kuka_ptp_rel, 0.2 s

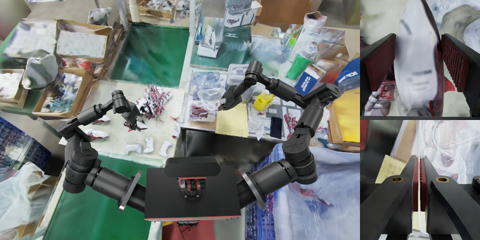R joints -36 35 60 -109 82 93 -37, 464 -215 239, 16 22 -96, 96 20 21, 1. L joints 41 55 -54 -105 -69 99 43, 409 290 147, 1 -13 -99, -91 41 -6, 49. Camera -179 30 1318, 47 0 -88, -3 -100 -2

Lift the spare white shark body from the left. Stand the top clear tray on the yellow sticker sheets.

R: PTP_REL {A1 -0.02, A2 0.25, A3 -0.93, A4 -0.13, A5 -1.12, A6 0.21, A7 0.82}
R: GRIP(0.0)
L: GRIP(41.8)
